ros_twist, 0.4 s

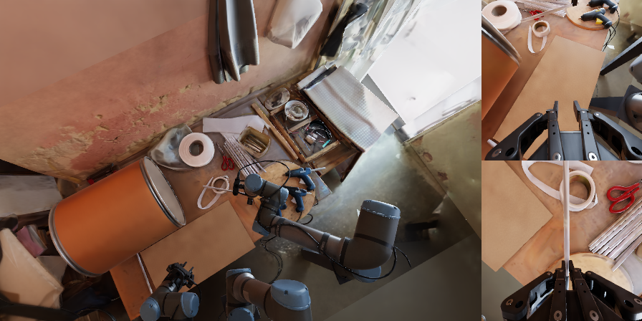R 513 59 110, 0 0 -100, 86 -50 0, 10. L 283 468 172, 25 -34 -90, -81 -59 0, 36. Camera 345 183 1400, 27 -10 -96, -34 -94 0

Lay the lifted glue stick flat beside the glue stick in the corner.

right_twist: {linear: {x: -0.161, y: 0.108, z: 0.035}, angular: {x: 0.00, y: 0.00, z: 0.95}}
right_gripper: {position: 0.000}
left_twist: {linear: {x: 0.093, y: -0.147, z: 0.022}, angular: {x: 0.01, y: 0.00, z: -0.63}}
left_gripper: {position: 0.036}
